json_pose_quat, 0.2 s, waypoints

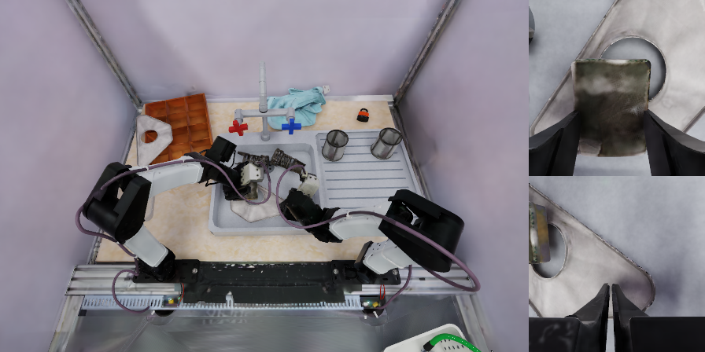R 218 -61 31, 73 34 -60, 0 -87 -49, 5. L 271 77 45, 8 -60 -80, -100 -5 -5, 56. Camera -128 -28 855, 49 3 -87, 1 -100 -3
{"right": {"position": [0.218, -0.061, 0.031], "rotation": [0.235, -0.888, 0.099, -0.383], "gripper": 0.005}, "left": {"position": [0.271, 0.077, 0.045], "rotation": [0.199, 0.682, -0.659, 0.247], "gripper": 0.056}}

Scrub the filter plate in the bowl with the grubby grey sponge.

{"right": {"position": [0.204, -0.079, 0.012], "rotation": [0.213, -0.901, 0.090, -0.368], "gripper": 0.006}, "left": {"position": [0.224, 0.061, 0.028], "rotation": [0.209, 0.694, -0.656, 0.211], "gripper": 0.046}}
